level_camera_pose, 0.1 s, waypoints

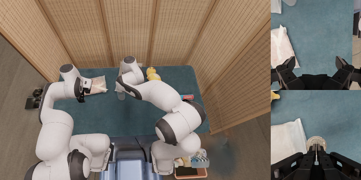R -27 996 556, 0 100 0, -29 0 -96, 3. L -342 937 447, 0 100 0, -5 0 -100, 85. Camera 1243, 1 88 47, 100 -2 0
R493749389500600500471500404003 L414734362500600500495500400085

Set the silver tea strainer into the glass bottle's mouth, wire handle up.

R485747391500600500471500404000 L415734362
